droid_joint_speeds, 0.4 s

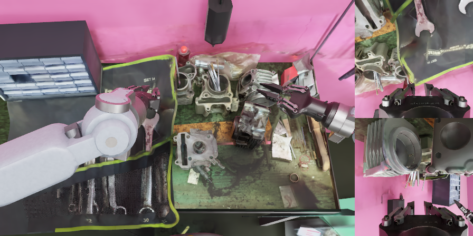R joints -150 -15 78 95 -102 -35 29, 500 -215 171, 57 80 -15, -81 58 0, 19. L joints -14 -37 50 -126 60 -29 64, 506 82 203, 65 -23 -72, 34 94 0, 20. Camera 114 51 918, 39 -3 -92, -9 -100 0

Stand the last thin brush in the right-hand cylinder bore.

[0.00, 0.01, 0.00, 0.00, 0.00, 0.00, 0.00, 0.80, 0.00, 0.00, 0.00, 0.00, 0.00, 0.00, 0.00, 0.81]
